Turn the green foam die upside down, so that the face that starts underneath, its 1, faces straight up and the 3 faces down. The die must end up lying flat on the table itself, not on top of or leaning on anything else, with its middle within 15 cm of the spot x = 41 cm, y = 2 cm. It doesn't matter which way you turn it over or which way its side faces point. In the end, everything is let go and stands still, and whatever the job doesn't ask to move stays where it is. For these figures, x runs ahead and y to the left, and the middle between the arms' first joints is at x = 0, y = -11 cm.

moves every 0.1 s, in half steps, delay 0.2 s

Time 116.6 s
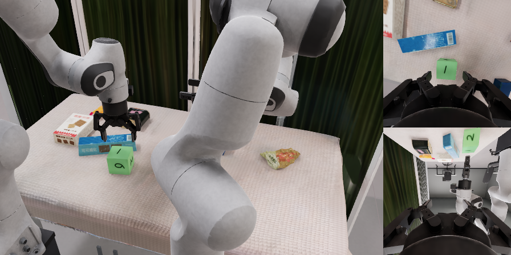C534 R495625490404500527473500404085e535539392 L444667476499600499600501497085e396528404

L504504503
L504504503
L504504503
L504504503
L504504503
L504504503
L504504503
L504504503
L504504503
L504504503
L504504503
L503504505
L503502505
L503500505
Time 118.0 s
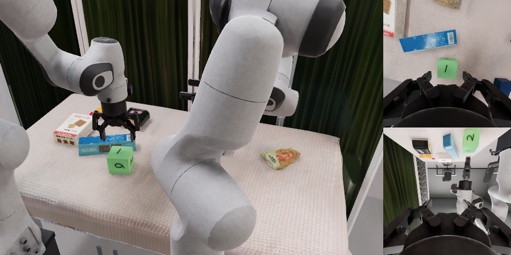C534 R495625490404500527473500404085e535539392 L443667476499600500600501498085e395528403

L501500504
hold
hold
hold
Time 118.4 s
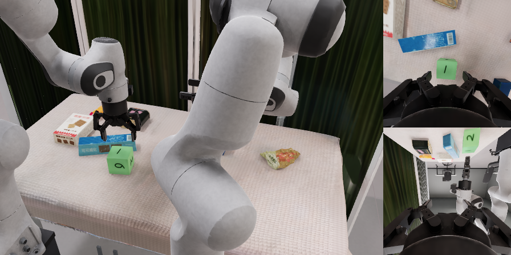C534 R495625490404500527473500404085e535539392 L444667476499600499600501498085e396528404

done
